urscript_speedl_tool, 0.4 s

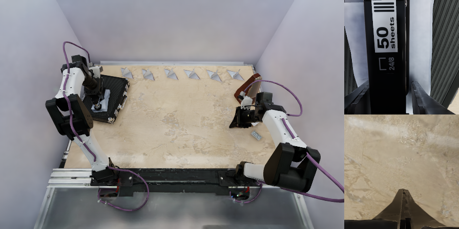R 306 763 351, -39 85 34, 92 38 10, 0. L -398 747 514, 1 96 28, 100 -1 0, 34. Camera 856, 0 88 48, 100 0 0

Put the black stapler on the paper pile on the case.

speedl(in_tool([0.000, 0.000, 0.000, 0.00, 0.00, 0.00]), a=5) # right
rq_move(255) # right
speedl(in_tool([-0.003, 0.001, 0.002, 0.00, -0.01, 0.00]), a=5) # left
rq_move(230) # left
